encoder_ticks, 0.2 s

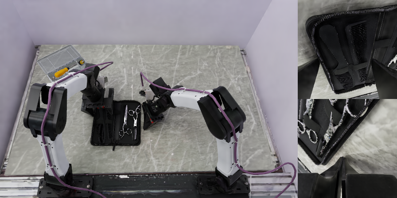R joints 36 116 69 -24 -33 13, 253 -3 16, -9 60 -80, 44 -69 -57, 0. L joints -12 111 72 -45 12 -10, 319 192 24, 6 -24 -97, -6 -97 23, 88. Camera -167 25 960, 51 -4 -86, -2 -100 4
2455,3367,2828,1773,1675,2196,0,1911,3315,2868,1539,2187,1936,88

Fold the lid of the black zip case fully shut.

2461,3369,2834,1772,1678,2204,0,1905,3321,2863,1561,2215,1938,88
